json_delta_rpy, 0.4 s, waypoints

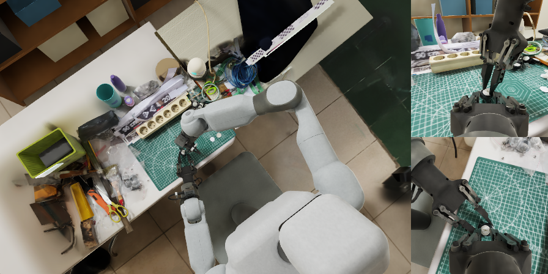R 446 71 29, -11 29 -95, 95 31 -1, 21. L 444 77 16, 83 -36 -42, -40 -92 0, 32. Camera 261 85 1481, 12 -9 -99, -59 -81 0

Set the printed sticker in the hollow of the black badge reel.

{"right": {"position": {"x": 3.1, "y": 1.4, "z": 3.0}, "rotation": {"roll": 0.1, "pitch": -0.3, "yaw": 0.0}, "grip": 0.19}, "left": {"position": {"x": 0.1, "y": 0.1, "z": -0.1}, "rotation": {"roll": -0.1, "pitch": 0.0, "yaw": 0.0}, "grip": 0.32}}
